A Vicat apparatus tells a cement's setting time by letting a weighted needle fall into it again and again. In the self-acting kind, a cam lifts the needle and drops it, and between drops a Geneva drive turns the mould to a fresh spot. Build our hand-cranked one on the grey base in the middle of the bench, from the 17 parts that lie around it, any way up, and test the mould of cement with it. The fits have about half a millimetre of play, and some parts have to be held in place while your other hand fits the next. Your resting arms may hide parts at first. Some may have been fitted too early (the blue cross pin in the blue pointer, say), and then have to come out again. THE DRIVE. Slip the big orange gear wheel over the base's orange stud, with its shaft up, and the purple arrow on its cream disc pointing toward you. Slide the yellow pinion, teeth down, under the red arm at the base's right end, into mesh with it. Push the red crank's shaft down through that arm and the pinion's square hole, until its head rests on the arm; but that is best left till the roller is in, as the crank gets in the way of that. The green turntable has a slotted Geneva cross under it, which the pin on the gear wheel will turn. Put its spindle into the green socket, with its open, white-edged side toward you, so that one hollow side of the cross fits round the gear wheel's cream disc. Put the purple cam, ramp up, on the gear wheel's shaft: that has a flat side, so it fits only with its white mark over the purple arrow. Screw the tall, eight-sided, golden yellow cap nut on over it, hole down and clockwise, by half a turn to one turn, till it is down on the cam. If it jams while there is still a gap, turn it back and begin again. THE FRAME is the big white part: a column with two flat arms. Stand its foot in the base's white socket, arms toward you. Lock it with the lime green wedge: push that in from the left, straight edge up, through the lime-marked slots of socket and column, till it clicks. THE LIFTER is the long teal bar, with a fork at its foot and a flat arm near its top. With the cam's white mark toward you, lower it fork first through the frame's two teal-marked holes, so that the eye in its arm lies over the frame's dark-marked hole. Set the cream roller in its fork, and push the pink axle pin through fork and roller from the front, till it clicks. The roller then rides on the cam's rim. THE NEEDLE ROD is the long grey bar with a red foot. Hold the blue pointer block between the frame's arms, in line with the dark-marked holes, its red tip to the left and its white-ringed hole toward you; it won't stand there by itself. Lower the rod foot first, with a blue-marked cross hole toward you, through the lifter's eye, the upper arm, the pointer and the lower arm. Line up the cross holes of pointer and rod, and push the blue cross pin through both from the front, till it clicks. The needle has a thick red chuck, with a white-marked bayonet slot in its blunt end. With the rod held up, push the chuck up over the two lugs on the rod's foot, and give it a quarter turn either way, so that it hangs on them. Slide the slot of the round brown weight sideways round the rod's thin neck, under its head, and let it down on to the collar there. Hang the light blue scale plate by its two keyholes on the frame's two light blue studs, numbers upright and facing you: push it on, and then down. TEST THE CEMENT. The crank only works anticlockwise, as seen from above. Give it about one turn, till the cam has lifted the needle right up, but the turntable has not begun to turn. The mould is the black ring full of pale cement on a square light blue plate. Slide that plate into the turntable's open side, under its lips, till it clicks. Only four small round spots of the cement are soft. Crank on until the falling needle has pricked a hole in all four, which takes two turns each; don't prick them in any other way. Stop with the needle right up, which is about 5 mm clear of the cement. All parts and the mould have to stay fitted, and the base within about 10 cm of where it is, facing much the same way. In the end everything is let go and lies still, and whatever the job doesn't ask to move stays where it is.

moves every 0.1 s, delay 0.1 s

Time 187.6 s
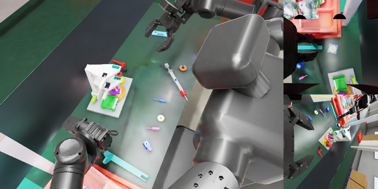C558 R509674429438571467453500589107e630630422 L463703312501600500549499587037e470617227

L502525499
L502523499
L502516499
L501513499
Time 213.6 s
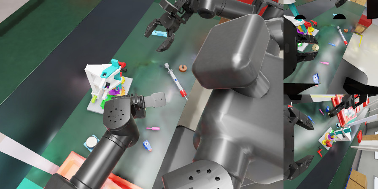C558 R509674429438571467453500589107e630630422 L500689357514585550517548414034e466627244

L468479499516497495490
L467480499516497495490
L468480499515497494490
L467480499515496494490
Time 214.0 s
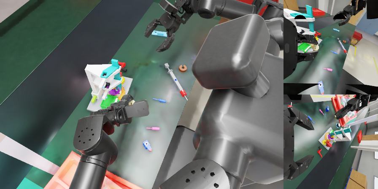C558 R509674429438571467453500589107e630630422 L488680357519569570524566428034e470625229

L479489499509497497490e508502487
L492500498e504504495
L502501499
hold
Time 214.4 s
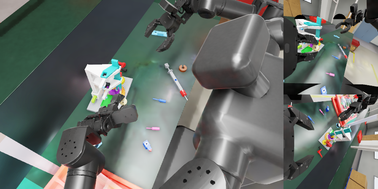C558 R509674429438571467453500589107e630630421 L483677356519563575528570435034e473624225

hold
R498499492504495504460
R496498483509489507460
R498500478510486507460
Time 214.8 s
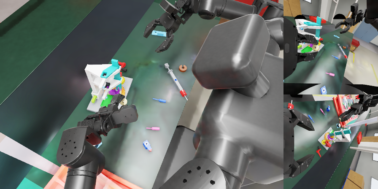C558 R507673426436570467447491584089e631630421 L483677356519563575528570434034e473624225

R498501478510486507460
R498502478510487507460
R498501477510487507460
R498501477510486507470
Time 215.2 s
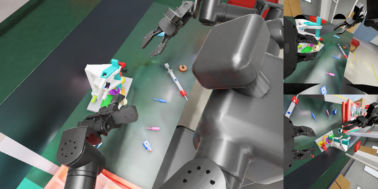C558 R506672419435568466435474571043e633630419 L483677356519563575528570434034e473624225

R498501478510486507483
R498501479510486507493
R497500479510486507500
R497500480510487507500
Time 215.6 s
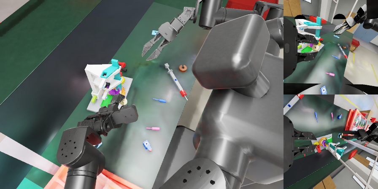C558 R505672409435566462425455549020e634629419 L483677356519563575528570435034e473624225

R497500480510487507500
R497501479510486507500
R496500479510486507500
R496499480511487508500
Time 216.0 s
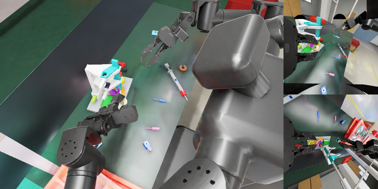C558 R503671400436565459424441526020e632628421 L483677356519563575528570435034e473624225

R496499480511487508500e493499506
R497499479510486507500
R496498479510486508500
R495499480511486508500
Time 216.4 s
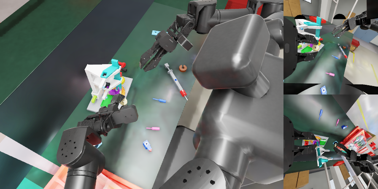C558 R502671392436564457429429501020e629626424 L483677356519563575528570435034e473624225

R496499480511486507500
R496498480511486507500
R496498480511486508500
R497498479511486508500
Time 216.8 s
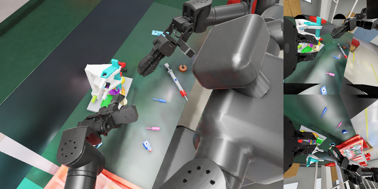C558 R500670384438563454440424476020e623620430 L483677356519563575528570435034e473624225

R497498479511486508500
R496498479511486507500
R497499479511486507500
R498499480512485507500e485515502
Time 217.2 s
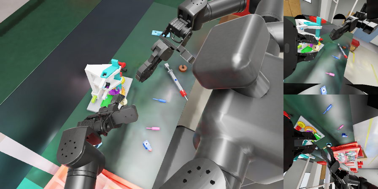C558 R498669377439563452454422457020e616614435 L483677356519563575528570435034e473624225

R498500480512485507500e491553492
R487490475508486511500
R491492479510486510500
R492495479509487508500
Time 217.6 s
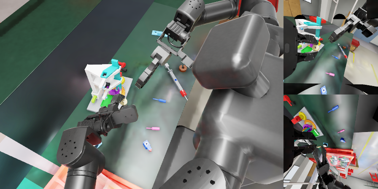C558 R497670368443566451476429434020e610624434 L483677356519563575528570435034e473624225

R492496481508489507500
R494497487505493505500
R494500492502497503500
R494504494
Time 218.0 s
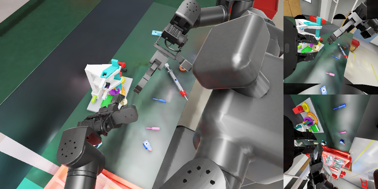C558 R495669363444566450488434426020e604631433 L483677356519563575528570435034e473624225

R495505493
R495505494
R495504495500499500500
R495504495
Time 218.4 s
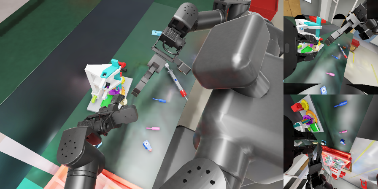C558 R493672361444566450489434426020e601634432 L483677356519563575528570435034e473624225

R495504495
R498503496
R499501498
hold
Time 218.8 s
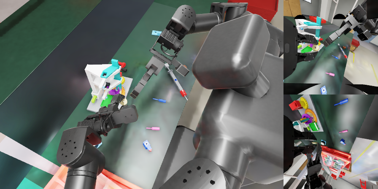C558 R492673360444566450489434426020e599637431 L483677356519563575528570435034e473624225

hold
R496504496
R493507492
R493507491
R494505493501500500500
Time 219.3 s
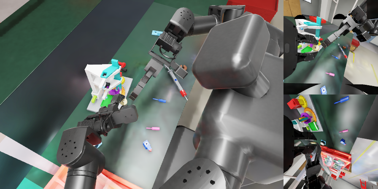C558 R491674358444566450489434426020e598639430 L483677356519563575528570435034e473624225

R495504495
R495503494
R495504495
R495505496
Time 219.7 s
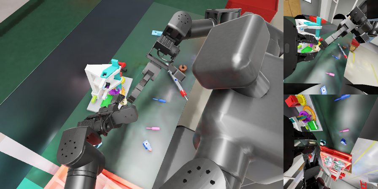C558 R489677356444566450489435425020e595642428 L483677356519563575528570435034e473624225

R496505496
R498502497
hold
hold
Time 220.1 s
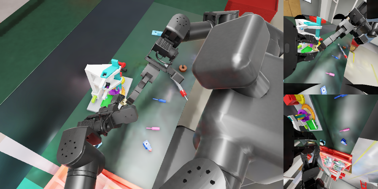C558 R488678355444566450489435425020e594643427 L483677356519563575528570435034e473624225

hold
R499500500499500500479
R499500500499500500479
R500500499500500500486
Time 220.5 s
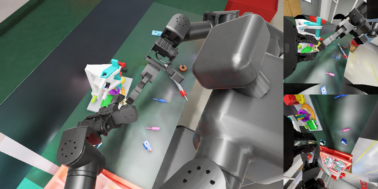C558 R487678355444566450489434425008e594643427 L483677356519563575528570435034e473624225

R500500500500500500492
R500500500500500500492
R500500500500500500492
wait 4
L500500501500500500514
L500500501500500500511
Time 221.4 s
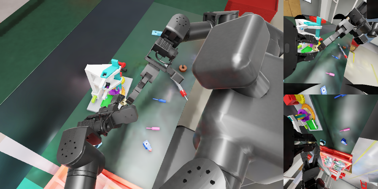C558 R487678355444566450489434425008e594643427 L483677356519563575528570435034e473624225

L500500500500500500509
hold
hold
hold
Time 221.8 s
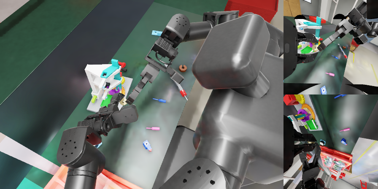C558 R487678355444566450489434425008e594643427 L483677356519563575528570435043e473623224

hold
L497494493
L496489486
L493479477
L492474470
L493482481
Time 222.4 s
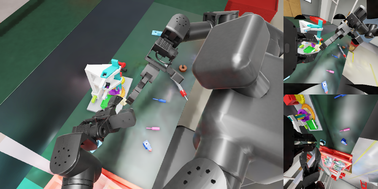C558 R487678355444566450489434425008e594643427 L481670347519563575528570434043e475620219

L498494495
L502499500
hold
hold
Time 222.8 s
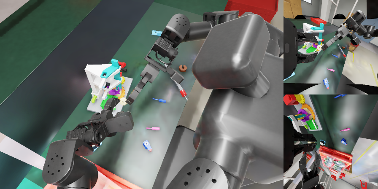C558 R487678355444566450489434425008e593642428 L480669346519563575528570435043e478617215

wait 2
R503503512504493502492 L500501495499494495540
R505505524507486504492 L500502490498488490540
R502506535510485504492 L500504487497485489540
R501505535510485504492 L502504487497485488537
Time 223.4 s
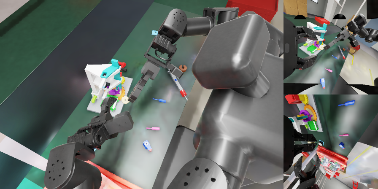C558 R490680361450568446505440420008e591639430 L479669343515563577545565438082e481615211

R502504534509484504492 L503504487498485488525
R502504533509484504492 L502505487498485489515
R501503532509485504492 L502505487497486489505
R502503530509485504492e491482509 L502504487497486488500
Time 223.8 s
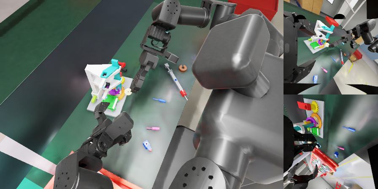C558 R492683375460573445528452417008e586634433 L480670338509563577567553449108e486612205

R502502530509485505492e496474512 L501504487497485488500
R504505532510484504492 L500504487497485489500
R503507529510483503492 L501504487497485489500
R501508528509483504492 L501504487497485489500
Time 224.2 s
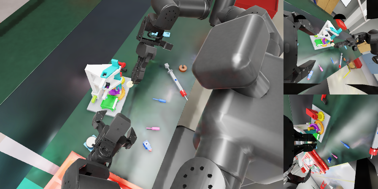C558 R493685387469578446550465421008e584627436 L480671333503565576586538465108e490608201

R499509528509484504492 L501503487498485489500
R498511529510484503492 L500503487498485490500
R494512527509484503492 L500504487497486489500
R492513527509484503492 L500503487497486489500
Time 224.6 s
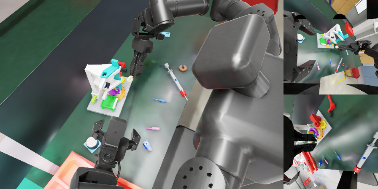C558 R491689399477583449570478432008e581621438 L481672328498567574596521484108e495605198

R491513525509484503492 L498502487497485490500
R490512523509484503492 L499502487497485490500
R487509515509484503492 L499503487498485489500
R485505507509484503492 L499503487498485489500
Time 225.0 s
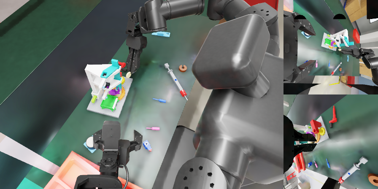C558 R487694408484589457585490448008e576620437 L480673323493570571600504505108e498602196

R481499494508483504492 L499502492498492494500
R480495488508484504492e476487497 L500501497
R487495489505490502492e483485499
R489497492504493502492
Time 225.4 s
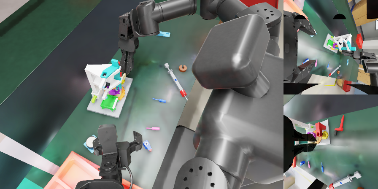C558 R481693405488592462594498465008e569618436 L480674321492572569599499512108e500601195

R489501492504494502492
R489502489503493501492
R494501494502496501492e490489499
R497504496e493488500
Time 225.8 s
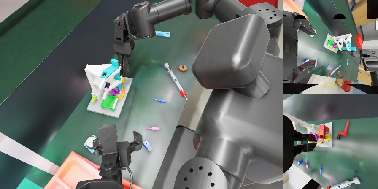C558 R477693402489593466596502473008e564616435 L480674321492572569599499512108e500601195

R498505499 Le499495501
R498506498 Le499495501
R498506496
R498507496
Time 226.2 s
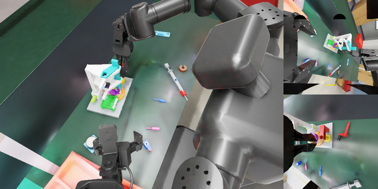C558 R475695401488593467596503474008e562614435 L481674321492572569599499512108e499600195

R498508495e493495498
R499505497e494494499
hold
hold
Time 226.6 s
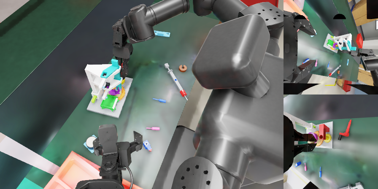C558 R475697400488593466596502474008e561613434 L480674320492572569599499512108e499600195

hold
hold
R499504497
R499508495500499499492
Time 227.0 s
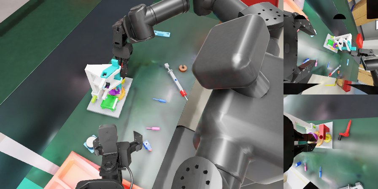C558 R475698400488593466596503474008e561613434 L480674320492572569599499512108e499600195

R500509494
R500508495
R499507495
R498506494e494496498
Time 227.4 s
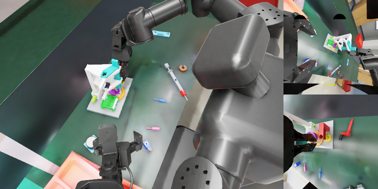C558 R475700398490594466597501474008e559614433 L480674320492572569599499512108e499600195

R497504494e494495498
R498502495
R497502494
R497502493
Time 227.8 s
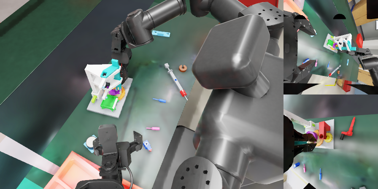C558 R474702396490594466597501474008e557613433 L480674320492572569599499512108e499600195

R497501492
R497501493
R498500495
R499500497
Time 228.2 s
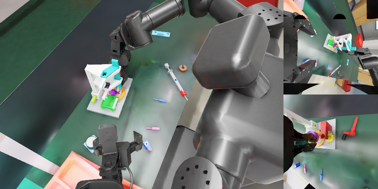C558 R473703394490594466597501475008e556613432 L480674320492572569599499512108e499600195

hold
hold
hold
R499501499
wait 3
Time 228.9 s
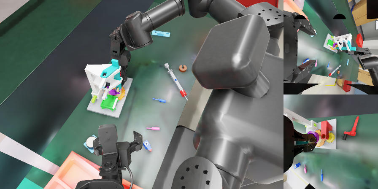C558 R473703394490594466597501475008e556614432 L480674320492572569599499512108e499600195

hold
hold
R500501500500500500514
R500501500500500500506
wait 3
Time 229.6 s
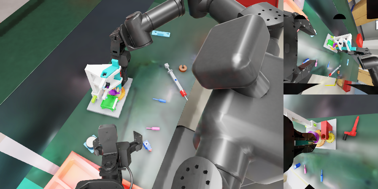C558 R473703394489594466597502474014e556614432 L480674320492572569599499512108e499600195

hold
R501495502
R501490504
R502480508
R502473511
R500481508
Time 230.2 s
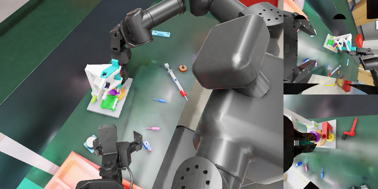C558 R474698395490594466597501475014e557612433 L480674320492572569599499512108e499600195

R499493504
hold
hold
R515504499501508498524
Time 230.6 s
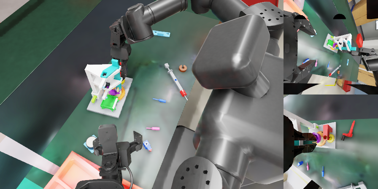C558 R474695396490594466597502475014e559610434 L480674320492572569599499512108e499600195

R529508498502516496524
R522506496501510497518
R521505494501510497507
R526507492503516497500
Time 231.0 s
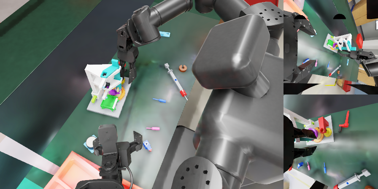C558 R483698396488595471590498457036e563611435 L480674320492572569599499512108e499600195

R529507483503517496500
R525505477502516495500
R520503470502516496500
R518503465502517496500
